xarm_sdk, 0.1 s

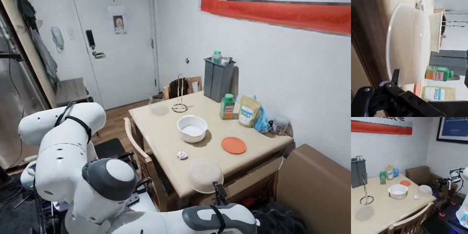R 464 -291 87, 39 88 -28, 11 25 96, 88. Camera 56 -615 847, 43 70 -58, 85 -53 0
arm.set_servo_cartesian([464.3, -290.8, 86.8, 106.0, -0.1, 156.2])
arm.set_gripper_position(850)

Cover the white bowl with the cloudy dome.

arm.set_servo_cartesian([464.4, -289.7, 83.7, 105.3, -0.1, 156.0])
